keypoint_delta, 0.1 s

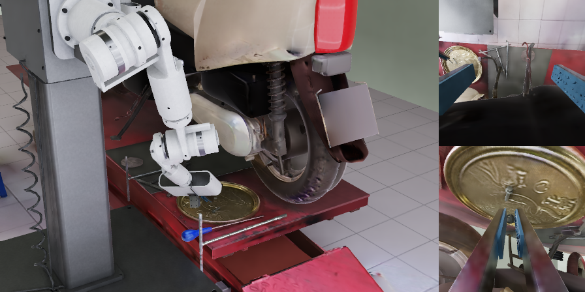R -34 973 1789, 36 68 64, -93 19 32, 10. L -305 611 2080, -2 100 -4, -58 2 81, 94. Camera 1036, 0 41 91, 100 0 0

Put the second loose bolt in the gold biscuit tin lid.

R500503504477505508493499501 L500500500500500500500500500
